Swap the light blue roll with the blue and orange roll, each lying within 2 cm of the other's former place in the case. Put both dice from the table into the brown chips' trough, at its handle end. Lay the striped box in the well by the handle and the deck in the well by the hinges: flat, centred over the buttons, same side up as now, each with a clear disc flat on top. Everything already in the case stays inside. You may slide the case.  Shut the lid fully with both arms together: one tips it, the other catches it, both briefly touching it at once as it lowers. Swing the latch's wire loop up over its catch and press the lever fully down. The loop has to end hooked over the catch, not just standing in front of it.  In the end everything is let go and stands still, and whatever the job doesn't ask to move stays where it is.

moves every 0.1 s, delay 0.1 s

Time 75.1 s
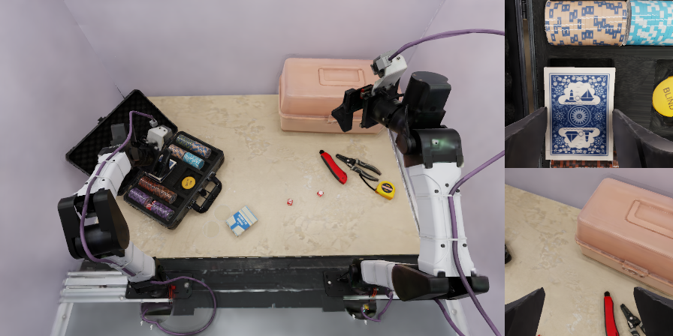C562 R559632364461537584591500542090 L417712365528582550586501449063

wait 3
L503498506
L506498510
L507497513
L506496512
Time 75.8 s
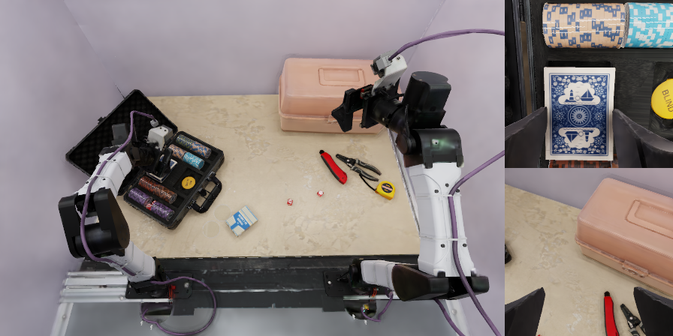C562 R559632364461537584591500542090 L418713366528582550586501449063

L505494510
L504493507
L503494506
L503494506502500500490
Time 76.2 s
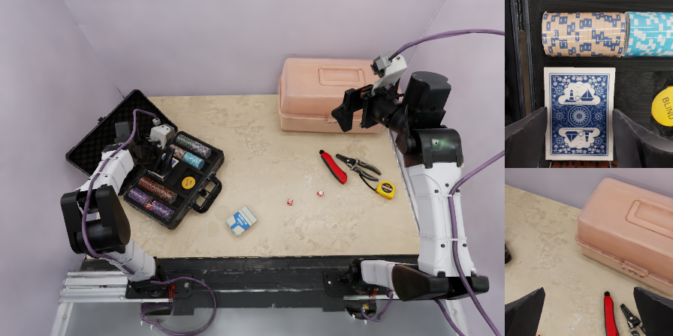C562 R559632364461537584591500542090 L419713367528582549586501449063

L502495505503500499490
L502496504504500499490
L501498503505500498490
L500499502507500497490
L500499500508500496490
L499500499509500495490
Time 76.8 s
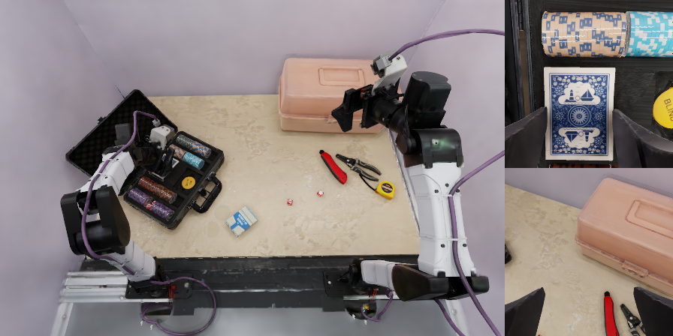C562 R559632364461537584591500542090 L418714367529580552586502449063

L499499499506500496490
L500498499504501497490
hold
hold
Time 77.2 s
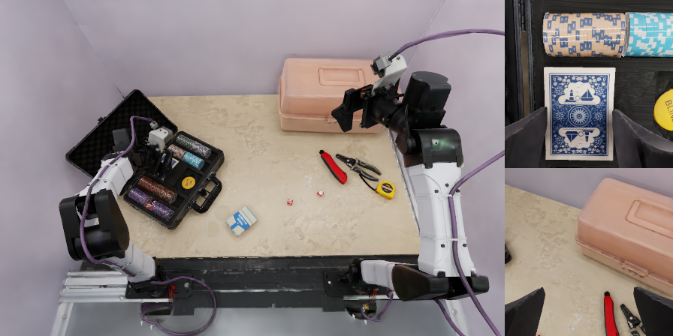C562 R559632364461537584591500542090 L418714367531577556586502449063

hold
hold
hold
hold
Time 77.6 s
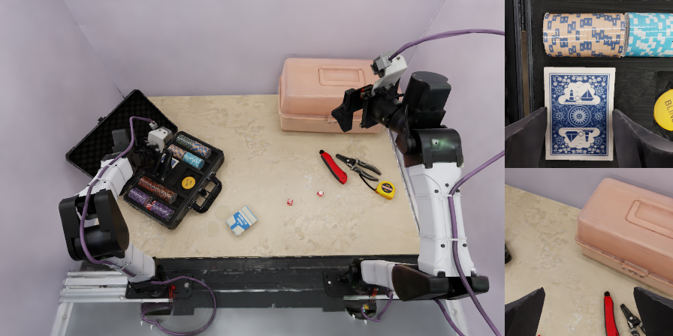C562 R559632364461537584591500542090 L418714367531576556586502449063

hold
hold
hold
L501499500500500500514
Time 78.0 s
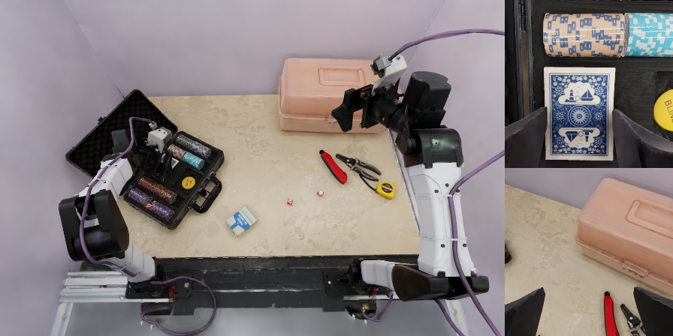C562 R559632364461537584591500542090 L418714367532576557586502449063

L501499500500500500510
L501499500500500499509
L498499500
L496499500
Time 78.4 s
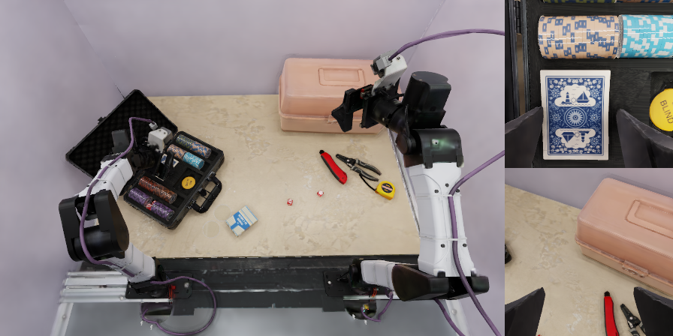C562 R559632364461537584591500542090 L419714367534575556586500448073

L497499500
L498482500
L498464500
L500459501499506505500
L503461501498513509500
L508476499495519512500
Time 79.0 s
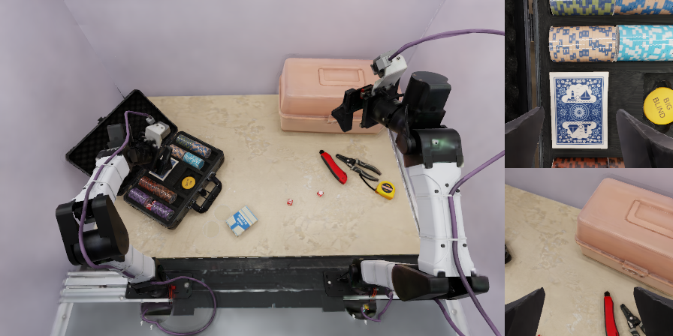C562 R559632364461537584591500542090 L419703369533574558584505446073

L514492494492523514500
L518503493490526515500
L516511493489526517500
L513513494489526518500
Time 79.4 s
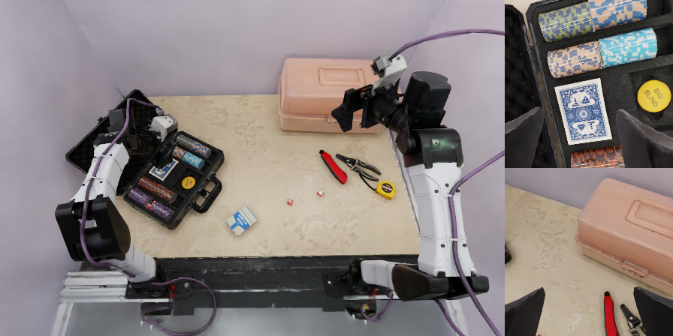C562 R559632364461537584591500542090 L425697370538579548568512427073

L510512495490525518500
L509511496491526518500
L508510495492526519500
L508511495491526519500
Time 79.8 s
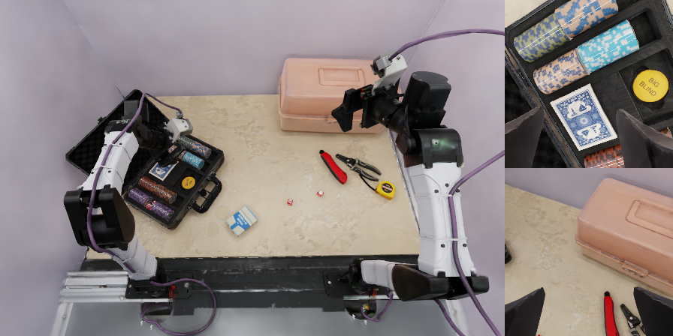C562 R559632364461537584591500542090 L430698370537586535545516412073

L508510495491526519500
L507510496491526519500
L506511495491526519500
L506510494491526520500
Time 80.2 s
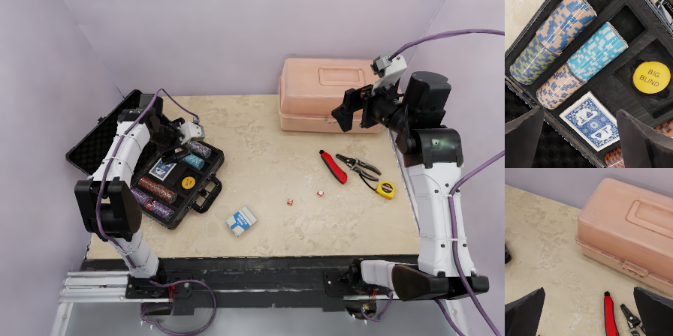C562 R559632364461537584591500542090 L436698371532592524519518403073

L506510494491527520500
L506509494491527520500
L506509494491527520500
L507510494491527520500
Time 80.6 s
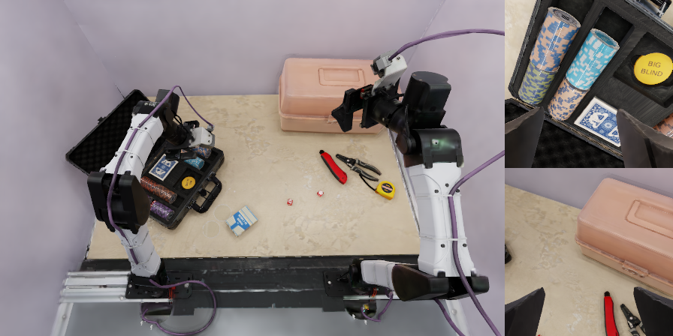C562 R559632364461537584591500542090 L441698372524596514491516402073

L508511494491527520500
L506514494491527521500
L503516494491527521500
L497518494492521518500
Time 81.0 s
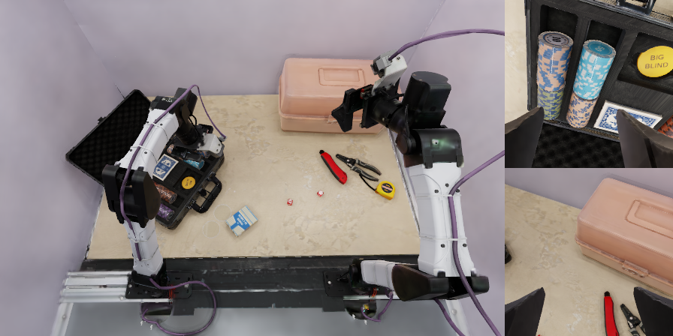C562 R559632364461537584591500542090 L446700373513599507464511407073

L493518494493514515500
L490517494494509512500
L490517494494506510500
L492521493494506509500
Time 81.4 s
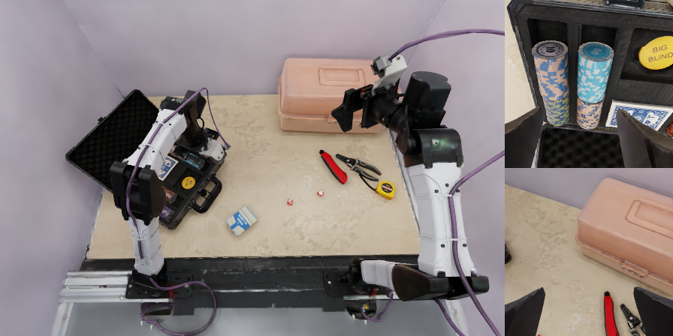C562 R559632364461537584591500542090 L446702373507600505454507412073

L493523493493505509500
L494522493494505508500
L495517496495504507500
L495515496495503507500
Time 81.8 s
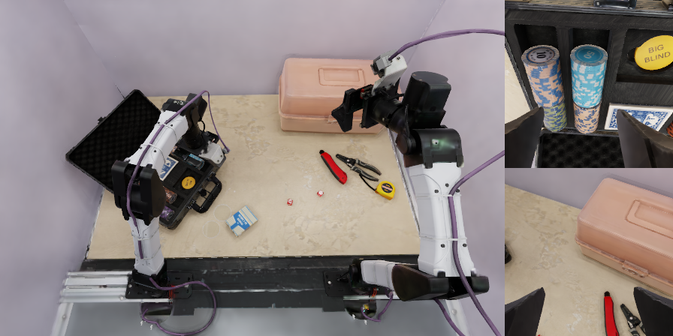C562 R559632364461537584591500542090 L446705372505600502451504413073

L494512496495502507500
L494512496495502507500
L495512496495502506500
L495510496496502505500
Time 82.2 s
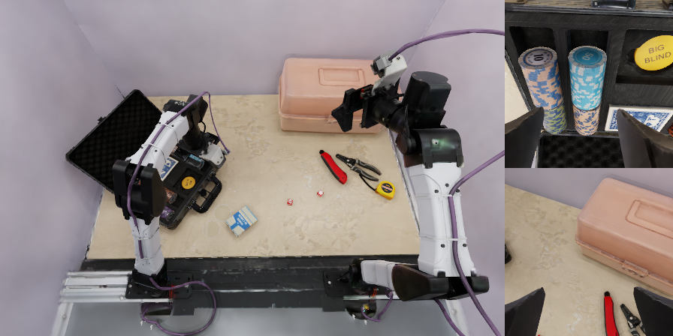C562 R559632364461537584591500542090 L446706372502600501450502413073

L497505497497501504500
L497500497
L498498497
L499498498
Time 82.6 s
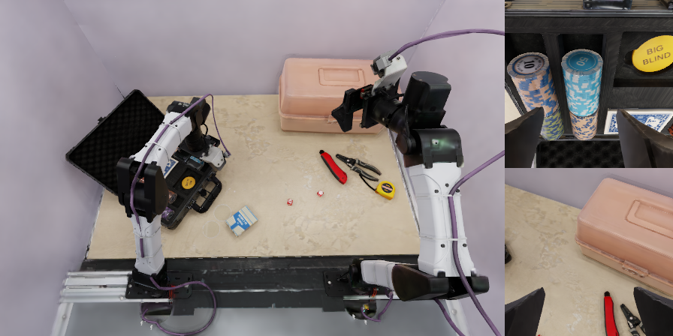C562 R559632364461537584591500542090 L445708372499600499449498414073

L500498500
hold
hold
hold
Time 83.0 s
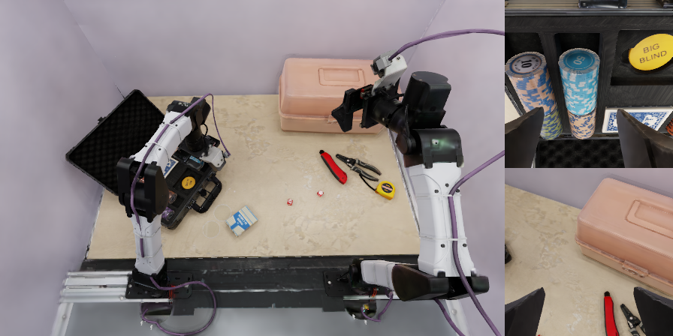C562 R559632364461537584591500542090 L445708371498600498449498414073

hold
hold
L501507499500500499475
L502513499501500499475
L502517499501500499483
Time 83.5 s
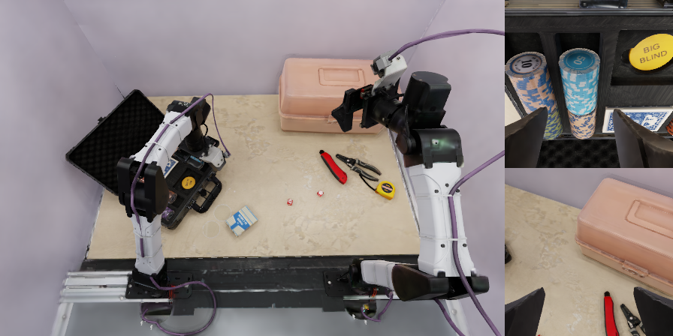C562 R559632364461537584591500542090 L445708371498600498449497414049

L502518498
L503513501
L503511502
L503510502
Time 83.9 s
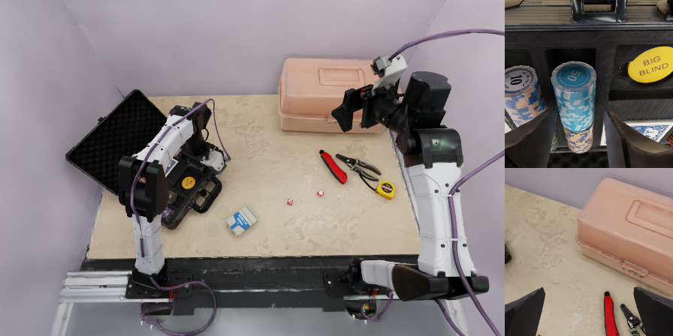C562 R559632364461537584591500542090 L444713371498600497449496414048

L503510501
L503510501
L503507501
L503505501
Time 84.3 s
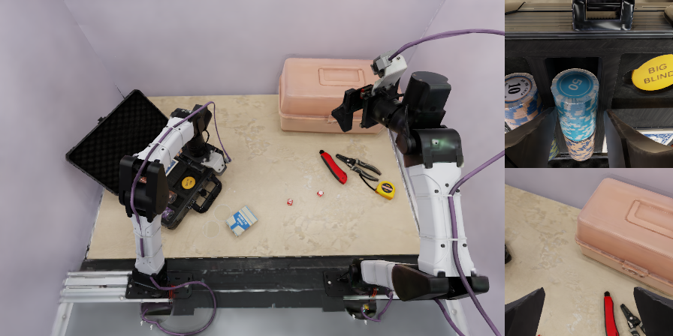C562 R559632364461537584591500542090 L445716371498600498449497414048

L502503501
L502503500
L502503499
L502503499
L502502498
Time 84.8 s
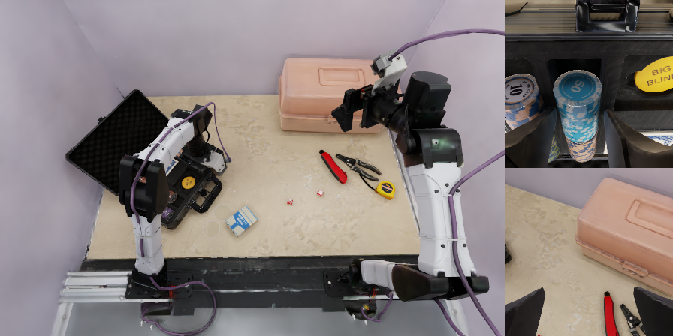C562 R559632364461537584591500542090 L445716371498600498449498414048

L501502498
L501502498
L501502498
L501502498
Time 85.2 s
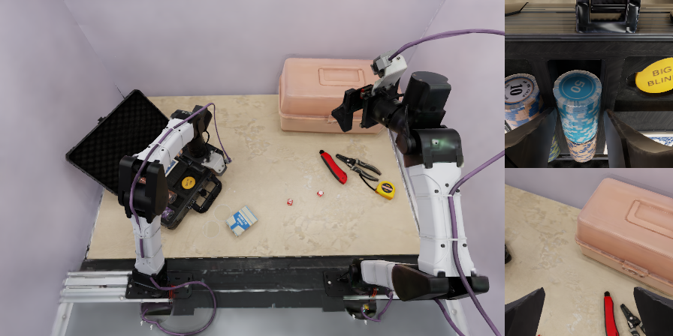C562 R559632364461537584591500542090 L445716371499600500449499414048

L501502498
L501502498
L501502498499500500460
L501502498499499500460
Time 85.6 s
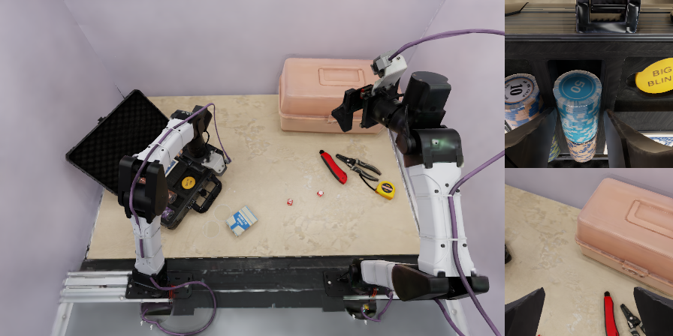C562 R559632364461537584591500542090 L445716371499600500449499414038

L501502498499499500462
L501502499499500500462
L501502499499500500462
L501492499
